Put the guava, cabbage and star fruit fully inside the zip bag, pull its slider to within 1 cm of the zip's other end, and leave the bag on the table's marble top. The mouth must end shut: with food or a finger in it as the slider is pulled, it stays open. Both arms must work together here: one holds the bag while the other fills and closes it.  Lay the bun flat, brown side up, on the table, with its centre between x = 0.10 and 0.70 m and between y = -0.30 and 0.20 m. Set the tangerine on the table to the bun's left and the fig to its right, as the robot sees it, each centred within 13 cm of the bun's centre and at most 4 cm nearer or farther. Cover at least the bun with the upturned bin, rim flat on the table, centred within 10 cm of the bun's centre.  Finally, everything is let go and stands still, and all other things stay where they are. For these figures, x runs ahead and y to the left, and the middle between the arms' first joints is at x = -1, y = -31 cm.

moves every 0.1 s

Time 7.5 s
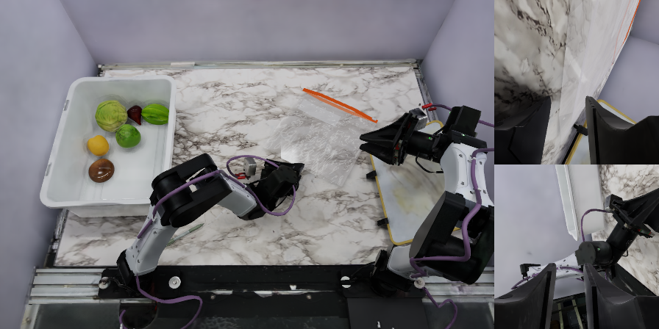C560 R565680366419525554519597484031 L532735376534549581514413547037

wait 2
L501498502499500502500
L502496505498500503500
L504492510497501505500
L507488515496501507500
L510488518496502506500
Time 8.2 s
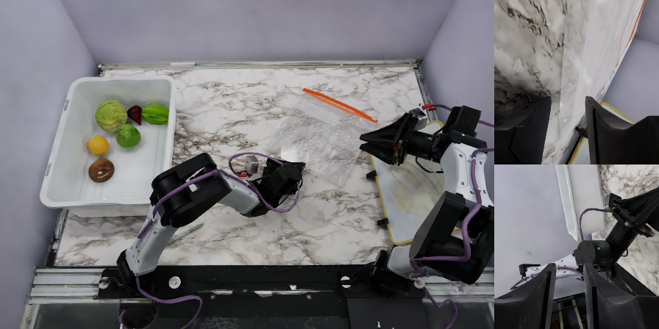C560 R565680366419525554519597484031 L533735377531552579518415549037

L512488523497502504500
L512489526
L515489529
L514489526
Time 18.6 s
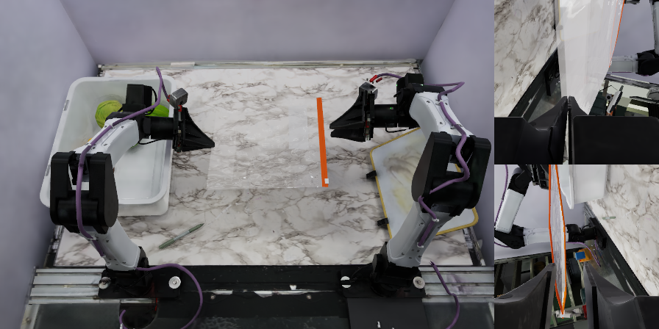C560 R548681377404522518522598497031 L475690372596526511526404505003

R504473494497503500500
R503485495497502500500
R502491496
R502493497
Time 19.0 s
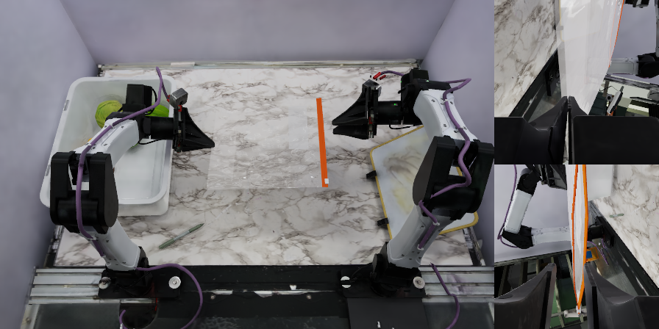C560 R548678376404522518521597493031 L475690372596527511526404505003

R502494498
R502494498
R502494498
R502494498
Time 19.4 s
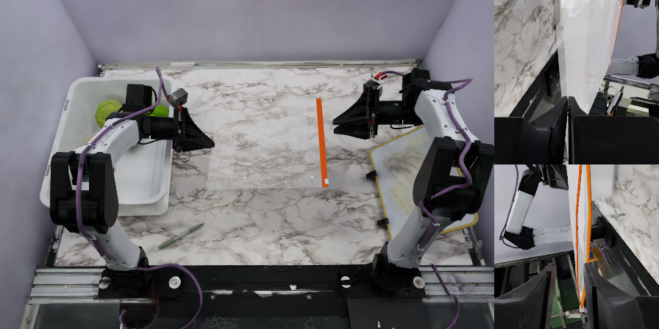C560 R549677376404522519521597492031 L475690372596527511526404505003

R501496499
hold
hold
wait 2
R497503502
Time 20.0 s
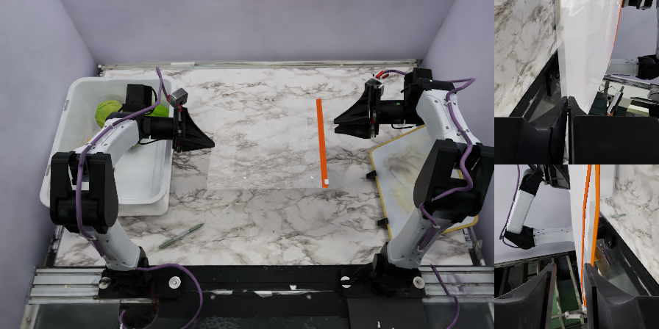C560 R549676375404522519521597493031 L475690372596527511526404505003

R495505502
R489509504
R485513505
R483515503
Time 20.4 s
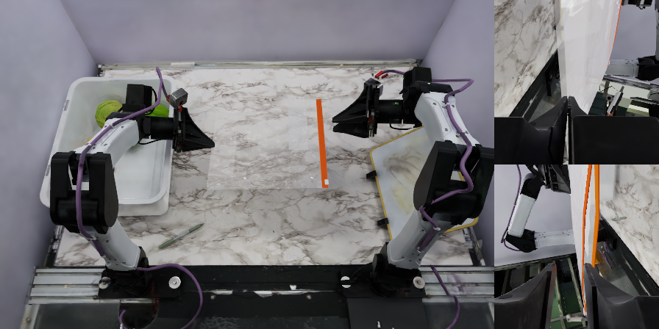C560 R547676376405522520521598492031 L475690372596527511526404505003

R483514503501498499500
R489511504
R493509502
R495510500
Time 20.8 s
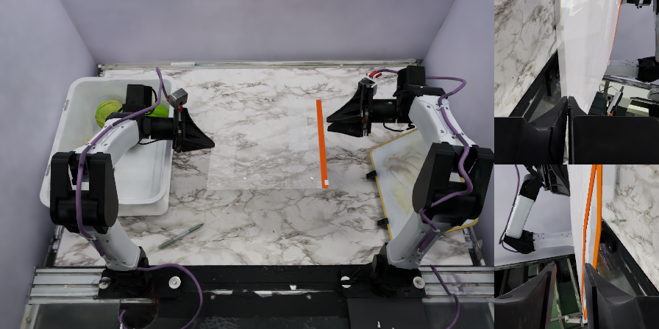C560 R545677377404521520521598494031 L475690372596527511526404505003

R495510499
R495510498
R495510498
R496509497
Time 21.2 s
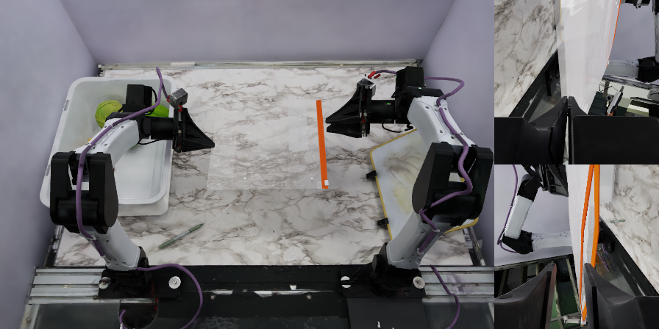C560 R544678377404522520521598493031 L475690372596527511526404505003

R497506498
R499503500
hold
hold
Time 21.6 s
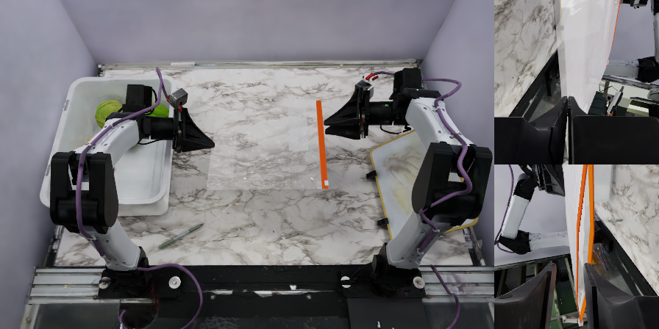C560 R544680377405523519522597494031 L475690372596527511526404505003

hold
hold
R496500500
R493500501
R487500502
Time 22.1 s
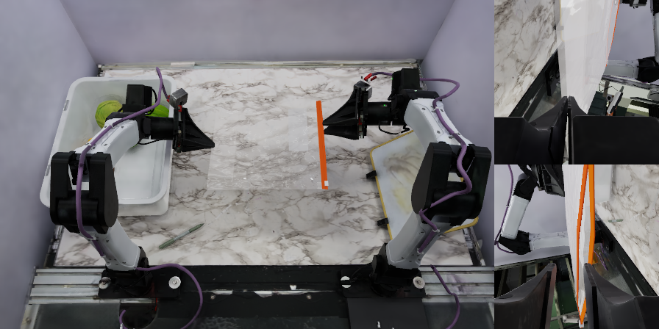C560 R543680377404523519522597493031 L475690372596527511526404505003

R482498503
R482496504
R483495506
R489495507
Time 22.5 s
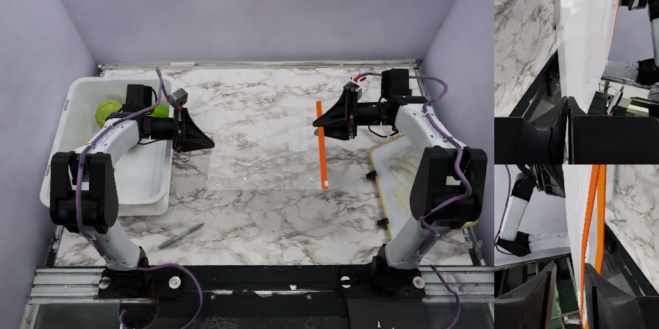C560 R537681377404523517522597492031 L475690372596527511526404505003

R495496506
R499497505
R501497503
R501498501501501500469
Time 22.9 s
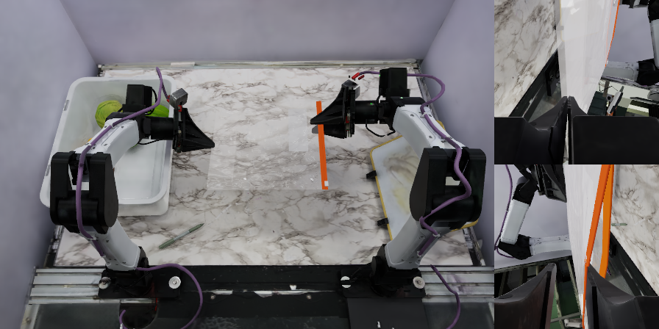C560 R536680378404523518522597493025 L475690372596527511526404505003

R501498501501501500469
R500498500501501500480
R500496500
R500496500
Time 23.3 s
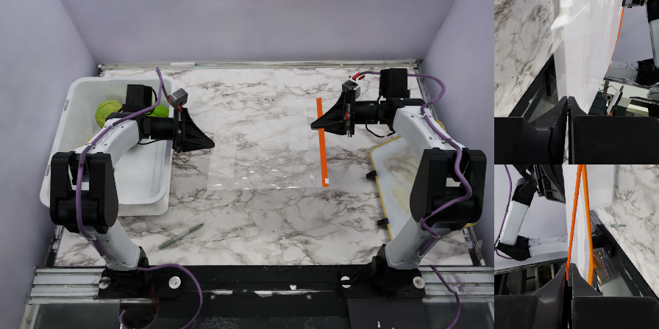C560 R536680378405523519522597493002 L475690372596526511526404505003

R500497500
hold
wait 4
L499500500
L498500500500500501514
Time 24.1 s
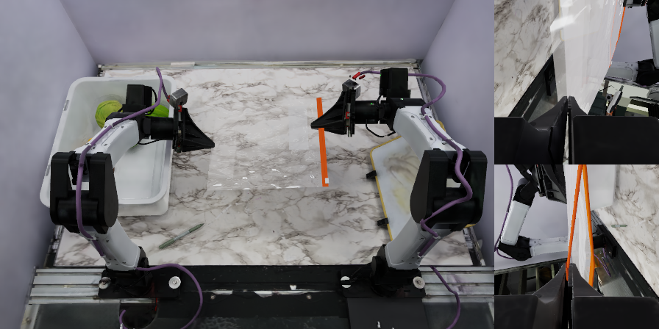C560 R536680378405523519522597493002 L475690372596526511526404505003

L498499500500500501509
R501500501 L493496499500500501524
R501501501499501500499 L488491500501500500515
R501501503498504499499 L479485501501499501528
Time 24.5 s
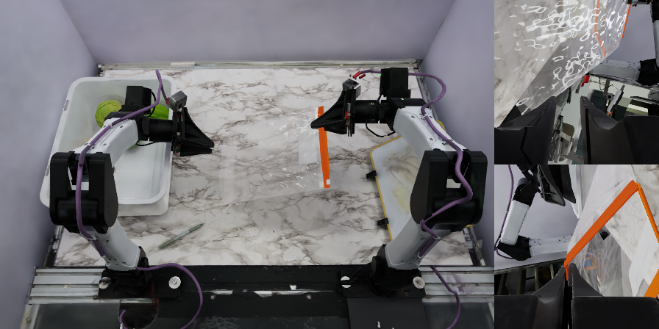C560 R536680379405523520522597494002 L473691371595528511528404506029

R502501504496507498499 L472480504503498503517
R503502507494513496499 L465479505503497508521
R504503509492517495499 L461483503502497512510
R505504514491523493499 L458490504502495519512
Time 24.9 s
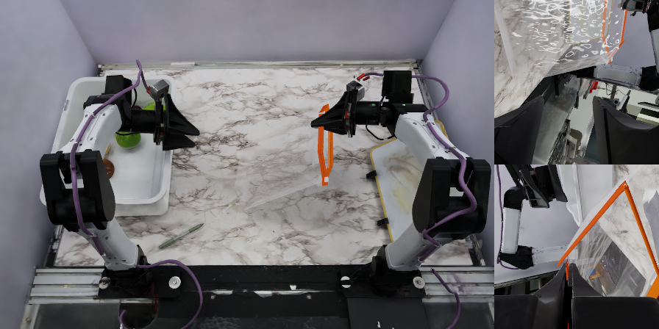C560 R536679379408527528524596487002 L463684374592535517535406502053

R506504518490526492499 L457497504502494524506
R505505521489529491499 L457503506502492529509
R504507523488530491499 L457505510503491533506
R502510523487531491499 L455505513504490535509
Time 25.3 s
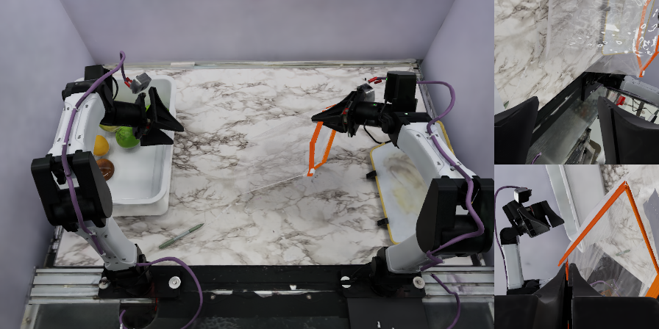C560 R537679383419537546527593473002 L451686377578557525558419503063

R502512524486532491499 L453503515506489537506
R503514526487533491499 L451501516507488537509
R504514526487533491499 L449499516508488538506
R505515526487534491499 L448497517509487538509
